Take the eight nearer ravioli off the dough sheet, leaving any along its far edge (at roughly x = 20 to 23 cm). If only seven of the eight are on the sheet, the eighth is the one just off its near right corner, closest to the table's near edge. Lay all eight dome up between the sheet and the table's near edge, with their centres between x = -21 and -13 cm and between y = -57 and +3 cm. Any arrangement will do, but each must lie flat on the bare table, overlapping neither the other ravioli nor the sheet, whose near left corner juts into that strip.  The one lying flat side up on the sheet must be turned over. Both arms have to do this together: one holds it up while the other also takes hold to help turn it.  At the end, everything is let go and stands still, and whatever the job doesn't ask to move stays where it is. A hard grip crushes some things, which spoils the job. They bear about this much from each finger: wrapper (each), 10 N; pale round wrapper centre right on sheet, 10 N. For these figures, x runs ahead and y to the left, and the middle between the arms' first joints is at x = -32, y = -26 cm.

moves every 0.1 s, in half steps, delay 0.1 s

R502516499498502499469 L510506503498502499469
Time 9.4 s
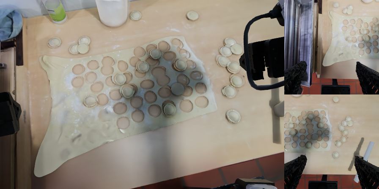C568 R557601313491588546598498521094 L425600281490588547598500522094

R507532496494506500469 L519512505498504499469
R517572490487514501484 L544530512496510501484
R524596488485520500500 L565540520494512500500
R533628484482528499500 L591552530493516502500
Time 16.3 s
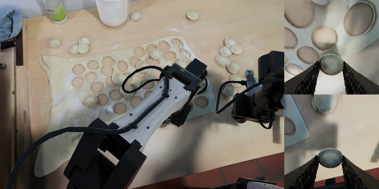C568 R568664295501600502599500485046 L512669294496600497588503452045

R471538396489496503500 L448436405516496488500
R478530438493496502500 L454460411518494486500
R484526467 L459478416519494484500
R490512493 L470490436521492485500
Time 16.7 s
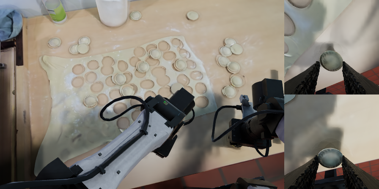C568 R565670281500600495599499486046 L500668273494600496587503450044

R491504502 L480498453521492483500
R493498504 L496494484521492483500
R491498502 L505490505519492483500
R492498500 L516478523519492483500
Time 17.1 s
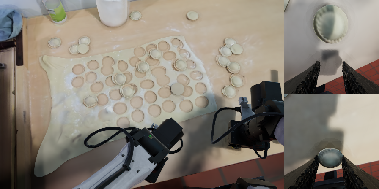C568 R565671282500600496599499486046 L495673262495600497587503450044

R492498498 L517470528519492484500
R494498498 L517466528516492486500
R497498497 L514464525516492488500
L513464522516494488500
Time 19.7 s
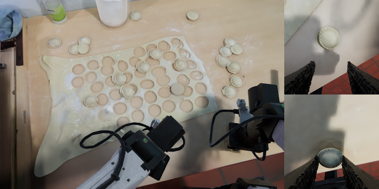C568 R564672279500600494599499487046 L500665268505600508588499453063

R502518517506500500500 L506464524496506505500
R501514519506500500509 L510492538495508505500
R502512521506500500509 L513524543492512506500
R502496521506500500505 L505552526489512509500
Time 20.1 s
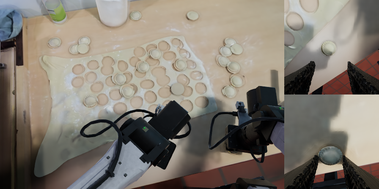C568 R564674279500600495599499487054 L503658276509599512588498453063

R501484519 L504556514490512507500
R497456524506498500509 L507546504493510502500
R495430532506496500509 L506542502496508501500
R481418561508492500505 L503536497495506503500
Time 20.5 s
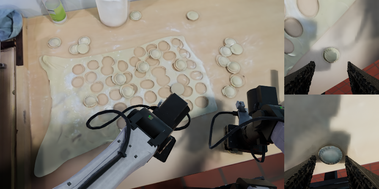C568 R564670280500600496599499487062 L504662279507599511587499450063

R467424576506488500500 L498536491493506504500
R448454598504484501500 L496538486490504506500
R436478617502484501500 L494538484490504506500
R424492645506482502500 L494538484488504505500
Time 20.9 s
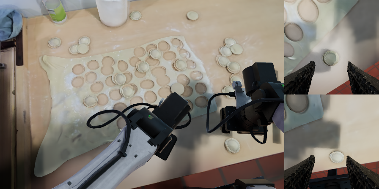C568 R558661294500600498600500498063 L505662280508599512587499450063

R416494670512480501500 L492538483488504507500
R410496691518478503500 L492532483490504506500
R407498700522476504500 L495520488493502504500
R409508695522476504500 L498506493
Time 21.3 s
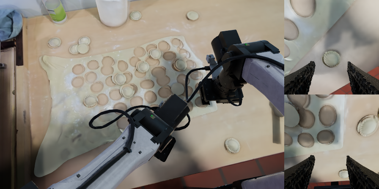C568 R544661318500600499599500511063 L503666278505600508586500449063

R412516683520474503500
R421526659518474503500
R431534637514476502500
R448534598510480501500
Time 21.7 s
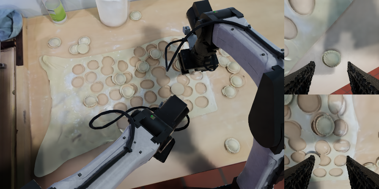C568 R533664343498600507598500521063 L503667278505600508586500449063

R459534574508484500500
R474526543504488499500
R481520532504492499500
R485514523504494499500
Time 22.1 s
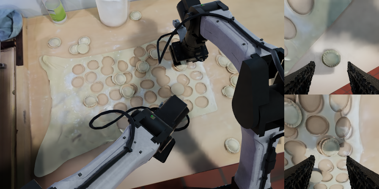C568 R529667350498600508597500526063 L503667278505600507586499449063

R486512521504494501500
R486514521504494501500
R486512521504494501500
R486512519
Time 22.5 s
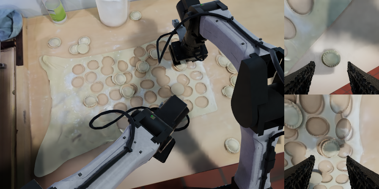C568 R529668350498600508596500527063 L503667278505600507586499449063

R490508514
R495502511
R497498510
R499498510
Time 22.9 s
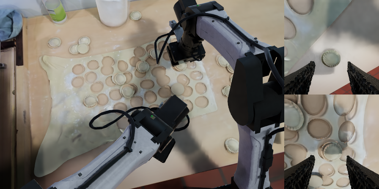C568 R528669351498600508596500529063 L503667278505600507586499449063

R500498508
R501500504
hold
hold
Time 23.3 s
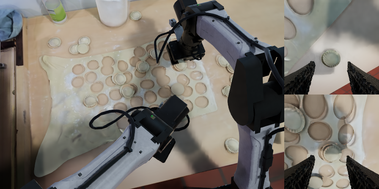C568 R527668352498600510596500529063 L504667278505600507586499449063

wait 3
R503508497 L499508498
R504512495496502499500 L498514493497500503500
R505524491492502498500 L495528488492502506500
R508534486490502497500 L490540483489502509500
R508534486490502497500 L492542483489502509500
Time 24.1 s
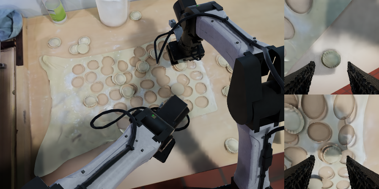C568 R527671352498600508596500529063 L503669277503600504586500449063

R508528488490502497500 L492536483489502509500
R508524488492502498500 L494526486494502507500
R508520488492502498500 L495518488495502505500
R507510490 L498510491
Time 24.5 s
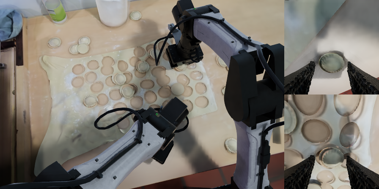C568 R528674351499600505596500529063 L502674276500600500586501449063

R505508489 L496510491
R505508491 L498508491
R505508491 L498506491
R507508490 L498506491
R507508491 L498506491
R505508491 L498506493
R505508491 L498506493
R502508492 L496506493
R502508492 L495506495
R502506492 L495506495
R502506492 L495506495
R502506492 L495506495
R502506492 L495506495
R502506492 L495506495
R502506492498500499482 L495506495499500502479
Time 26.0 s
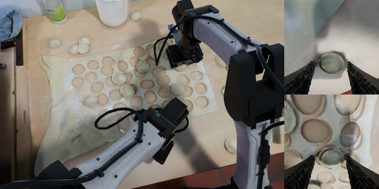C568 R528674351499600505596500529063 L502674276499600500586501449063

R502506492498500499482 L495506495499500502479
R502506492498500499490 L495506495499500502488
R502506492 L495506495
R502506492 L495506495
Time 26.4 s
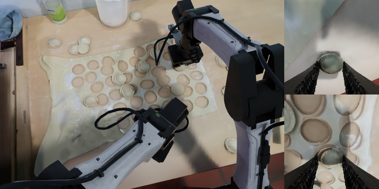C568 R528674351499600506596499529047 L502674276500600500586500449045

R502506492 L495506495
R502494492 L495492495
R502482494 L495478495
R503456490 L494452492
R503430488 L493424490
R509414467496496499500 L486410475499502502500
R511398453500492500500 L486400469
R520404420506484502500 L480430453505504497500
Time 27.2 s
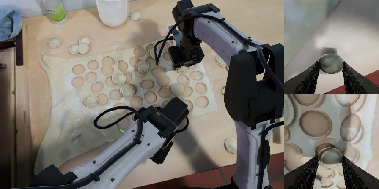C568 R529673347501600500596499529047 L501668274498600498585501448045

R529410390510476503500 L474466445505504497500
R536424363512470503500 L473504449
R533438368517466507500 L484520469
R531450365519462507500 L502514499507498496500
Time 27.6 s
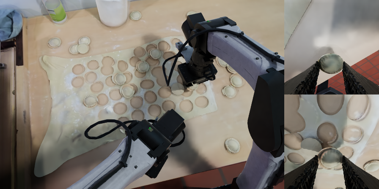C568 R537666321503600494592500539047 L495668264495600496583501445045

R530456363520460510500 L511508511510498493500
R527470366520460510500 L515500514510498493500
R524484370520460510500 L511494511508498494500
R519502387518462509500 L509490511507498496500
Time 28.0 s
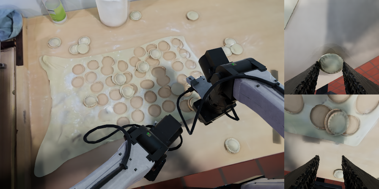C568 R545665293502600495585501553045 L496671264497600498583501445045

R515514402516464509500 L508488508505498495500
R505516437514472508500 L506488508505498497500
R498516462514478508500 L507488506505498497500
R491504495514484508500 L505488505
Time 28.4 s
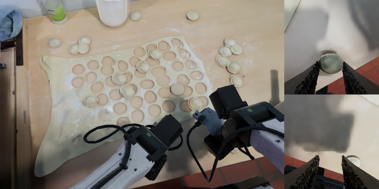C568 R549671275502600495577501564045 L496671265498600498583501445045

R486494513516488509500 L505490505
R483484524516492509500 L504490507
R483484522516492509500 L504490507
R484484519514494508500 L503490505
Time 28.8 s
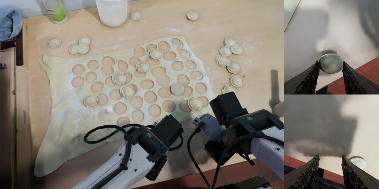C568 R549673274502600496576501565045 L497671265498600498584501445045

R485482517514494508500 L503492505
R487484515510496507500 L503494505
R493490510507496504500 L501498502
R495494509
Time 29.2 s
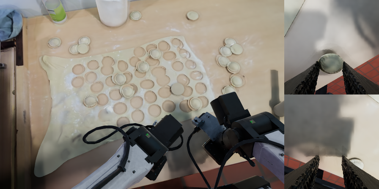C568 R548671276499600501574500567045 L497670265499600500584501446045

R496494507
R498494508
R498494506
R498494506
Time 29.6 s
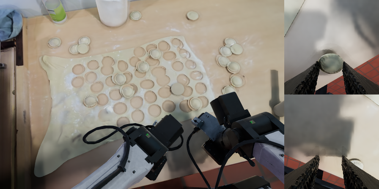C568 R548671276499600502573500568045 L497670265499600500584501446045

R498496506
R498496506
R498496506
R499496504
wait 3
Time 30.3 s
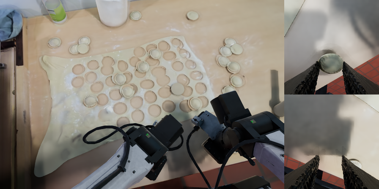C568 R547670277498600503573499568045 L497670265499600500584500446045

R501492498498502499518 L501504502
R502484499500502500518 L502510501
R501466502498502499510 L500516500
R503454497 L498524499
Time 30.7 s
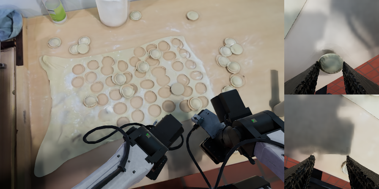C568 R547668279497600506573498568063 L498670266500600501584500445045

R499452518494512498500 L495526496
R494460536492522498500 L491530493
R488484567490536499500 L489532489494500507509
R483508593490546499500 L485532486492500506509
